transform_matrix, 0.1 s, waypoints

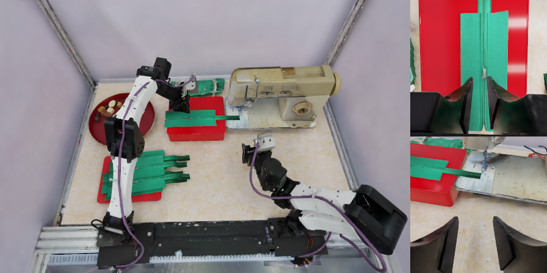R 278 -164 137, 98 17 -10, 17 -99 1, 49. L 467 69 131, -2 -73 -68, -100 4 -1, 20. Camera -168 6 954, 51 0 -86, -4 -100 -2
right matrix: 0.094 0.171 0.981 0.278 0.021 -0.985 0.170 -0.164 0.995 0.005 -0.096 0.137; gripper: 0.049
left matrix: -0.036 -0.999 -0.018 0.467 -0.679 0.038 -0.733 0.069 0.733 -0.015 -0.680 0.131; gripper: 0.020

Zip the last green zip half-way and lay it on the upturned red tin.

right matrix: 0.097 0.180 0.979 0.279 0.024 -0.984 0.178 -0.164 0.995 0.006 -0.099 0.137; gripper: 0.050
left matrix: -0.013 -0.999 -0.051 0.441 -0.692 0.046 -0.721 0.058 0.722 0.026 -0.691 0.133
